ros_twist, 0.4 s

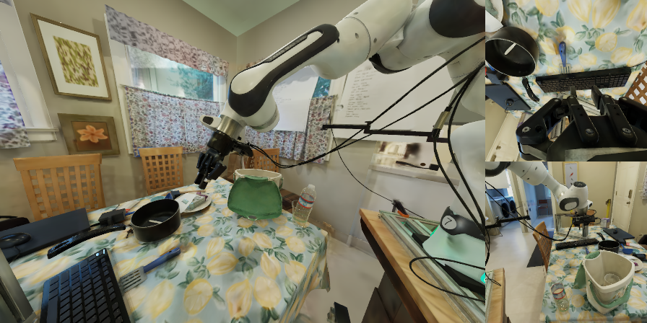R 730 210 292, 28 40 -87, -90 44 -9, 30. Camera 449 524 477, 39 -88 -26, -91 -41 4

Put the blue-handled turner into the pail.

twist: {linear: {x: 0.086, y: 0.051, z: -0.227}, angular: {x: 0.18, y: -0.16, z: 0.10}}
gripper: {position: 0.030}
